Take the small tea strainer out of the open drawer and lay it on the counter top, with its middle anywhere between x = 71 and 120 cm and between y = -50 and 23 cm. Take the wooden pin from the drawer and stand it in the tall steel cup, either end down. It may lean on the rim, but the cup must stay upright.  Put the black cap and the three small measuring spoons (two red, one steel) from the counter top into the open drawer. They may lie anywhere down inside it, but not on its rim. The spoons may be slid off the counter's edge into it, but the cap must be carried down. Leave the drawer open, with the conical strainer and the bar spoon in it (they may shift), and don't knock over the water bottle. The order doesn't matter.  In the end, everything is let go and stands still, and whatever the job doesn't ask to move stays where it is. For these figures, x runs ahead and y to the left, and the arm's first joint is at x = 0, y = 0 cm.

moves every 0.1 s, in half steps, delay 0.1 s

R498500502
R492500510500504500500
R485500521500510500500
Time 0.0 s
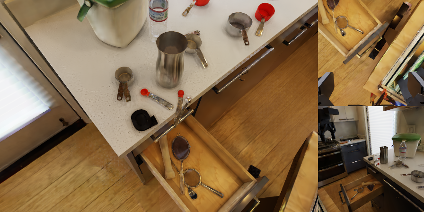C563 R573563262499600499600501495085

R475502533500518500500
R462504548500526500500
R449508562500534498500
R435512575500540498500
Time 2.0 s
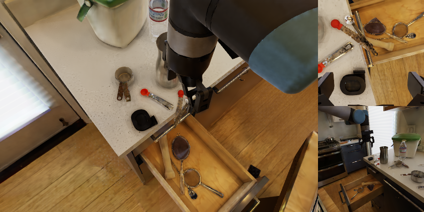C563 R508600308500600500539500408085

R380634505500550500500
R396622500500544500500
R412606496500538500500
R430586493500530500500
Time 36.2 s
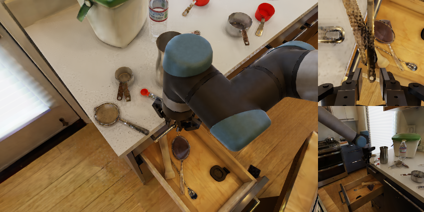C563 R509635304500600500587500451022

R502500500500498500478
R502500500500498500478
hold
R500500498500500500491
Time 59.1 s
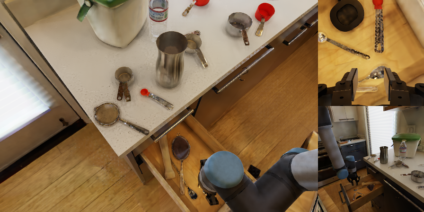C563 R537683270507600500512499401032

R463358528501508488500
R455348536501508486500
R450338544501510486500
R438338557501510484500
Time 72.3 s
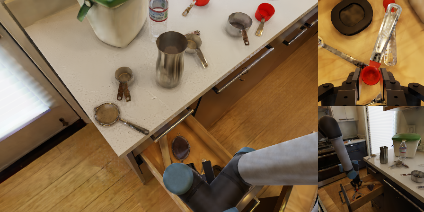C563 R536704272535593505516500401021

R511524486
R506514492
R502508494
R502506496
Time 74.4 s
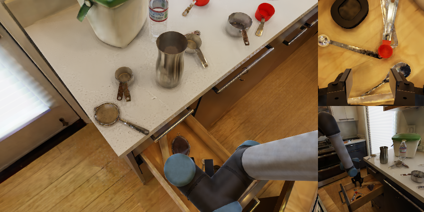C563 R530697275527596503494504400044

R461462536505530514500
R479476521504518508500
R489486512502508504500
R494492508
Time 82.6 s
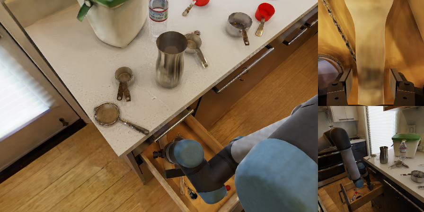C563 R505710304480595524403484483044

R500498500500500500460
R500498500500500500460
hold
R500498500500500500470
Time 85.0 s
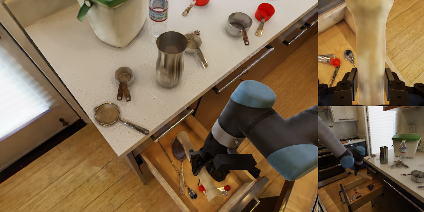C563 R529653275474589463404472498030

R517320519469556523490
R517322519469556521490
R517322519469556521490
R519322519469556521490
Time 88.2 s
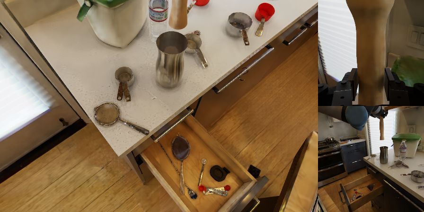C563 R506534343407528522523500597030

R496496504
R496498502
hold
hold
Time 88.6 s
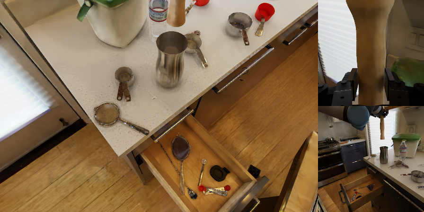C563 R506533344406527522523501597030

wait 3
R500526504
R499592518
R499680528
R499764528
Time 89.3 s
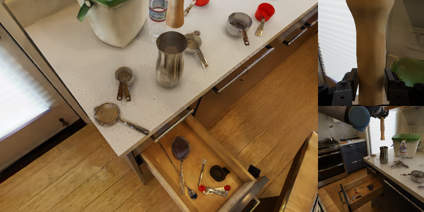C563 R505537345406527522523500597030

R501730520
R506758506
R510752490
R511720484
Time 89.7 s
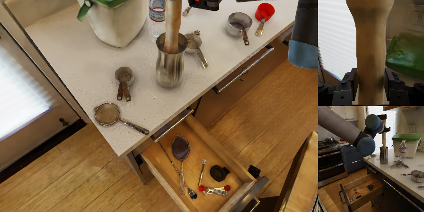C563 R505566348406527522523500597030

R509660484
R507600488
R508554494
R506528498
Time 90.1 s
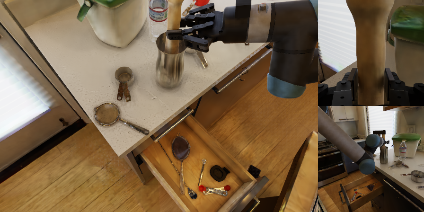C563 R505587346406527522523500597030

R506514500
R504506500
hold
hold
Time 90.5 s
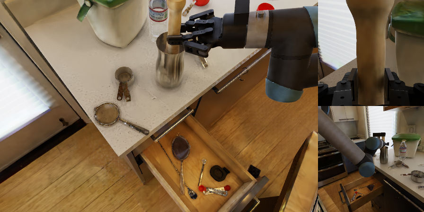C563 R506590345406527522523500597030

hold
R500496502
R500496502
R500496500
R500496500
R500496500
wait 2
R500498500500500500540
R500498500500500500540
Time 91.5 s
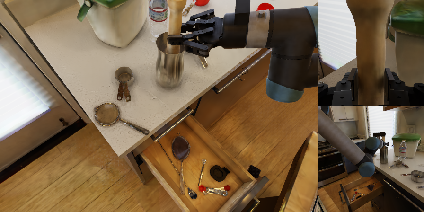C563 R506589345406527522523500597030

R514486497500500500540
R530476493500500500540
R556454488500500500540
R579438481500500500532
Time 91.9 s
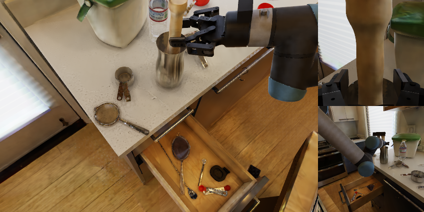C563 R508588345406527522523500597060

R599420476500500500518
R613410471500500500515
R619406469500500500507
R619406469
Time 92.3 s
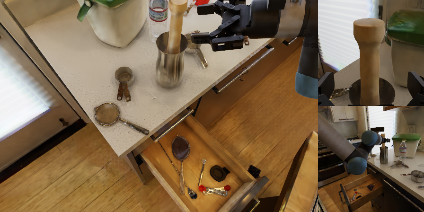C563 R519578343406527522523500597085

R589430474
R559454481
R534476489
R516490493
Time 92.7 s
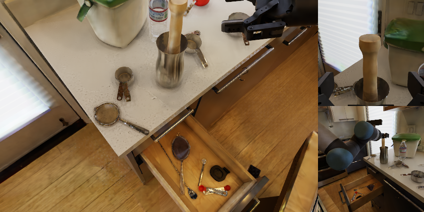C563 R530569340406527522523500597085

R508498496
hold
hold
hold
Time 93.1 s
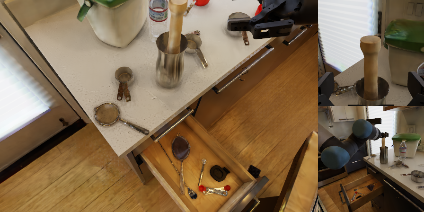C563 R532568339406527522523500597085

R498502502
hold
hold
hold
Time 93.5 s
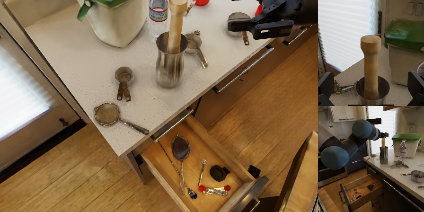C563 R532568339406527522523500597085

hold
hold
hold
hold
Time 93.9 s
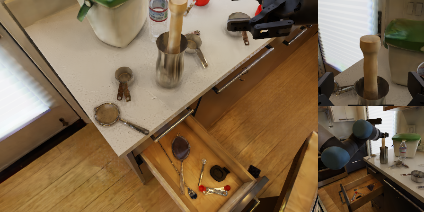C563 R532568340406527522523500597085

hold
hold
hold
hold
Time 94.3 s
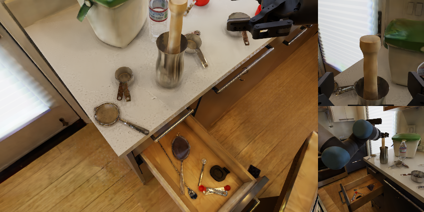C563 R532568340406527522523500597085

done
